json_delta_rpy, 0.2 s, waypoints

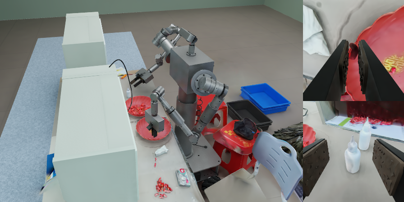R 257 -387 111, 89 23 -39, 24 -97 -1, 48. L 307 242 89, -1 0 -100, 26 -97 0, 10. Camera 780 1471 1255, -28 -77 -56, -94 35 0

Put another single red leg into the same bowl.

{"right": {"position": {"x": -0.1, "y": 0.1, "z": 0.0}, "rotation": {"roll": 0.0, "pitch": 0.2, "yaw": 0.4}, "grip": 0.61}, "left": {"position": {"x": -14.4, "y": -102.8, "z": -23.7}, "rotation": {"roll": 0.0, "pitch": -0.6, "yaw": -2.9}, "grip": 0.00}}
